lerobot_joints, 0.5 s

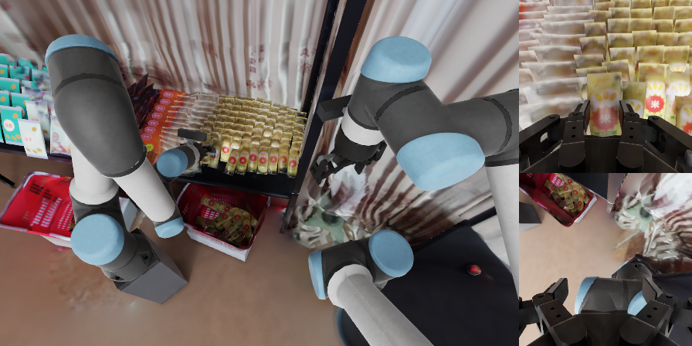R joints -226 -133 107 -62 -90 -5, 108 -204 876, -3 -1 -100, 37 -93 0, 85. L joints -194 -67 156 -212 -56 -42, 411 181 520, 70 -14 -70, -18 -98 1, 33. Camera -193 -31 1397, 50 0 -87, 4 -100 2
{"right_j1.pos": -225.9, "right_j2.pos": -133.0, "right_j3.pos": 106.5, "right_j4.pos": -61.9, "right_j5.pos": -90.2, "right_j6.pos": -4.5, "right_grip.pos": 100, "left_j1.pos": -193.9, "left_j2.pos": -66.9, "left_j3.pos": 156.4, "left_j4.pos": -212.2, "left_j5.pos": -56.5, "left_j6.pos": -41.7, "left_grip.pos": 38}

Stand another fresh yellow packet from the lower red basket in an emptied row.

{"right_j1.pos": -225.9, "right_j2.pos": -133.0, "right_j3.pos": 106.5, "right_j4.pos": -61.9, "right_j5.pos": -90.2, "right_j6.pos": -4.5, "right_grip.pos": 100, "left_j1.pos": -194.0, "left_j2.pos": -67.5, "left_j3.pos": 156.5, "left_j4.pos": -211.5, "left_j5.pos": -56.4, "left_j6.pos": -41.9, "left_grip.pos": 44}
